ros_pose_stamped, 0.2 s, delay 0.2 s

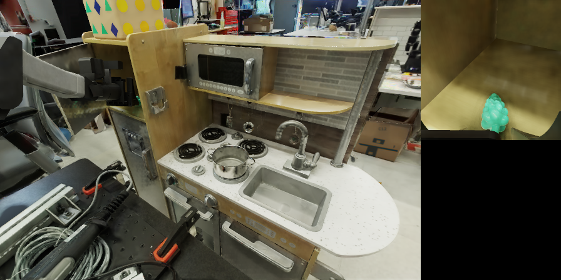R 568 410 276, 83 43 -35, 46 -89 1, 60. Camera 194 -328 580, 63 55 -54, 64 -77 -4
pose: {position: {x: 0.5676, y: 0.4100, z: 0.2759}, orientation: {x: -0.799, y: -0.198, z: -0.553, w: 0.130}}
gripper: {position: 0.0595}

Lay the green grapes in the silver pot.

pose: {position: {x: 0.5877, y: 0.4142, z: 0.2720}, orientation: {x: -0.798, y: -0.183, z: -0.559, w: 0.128}}
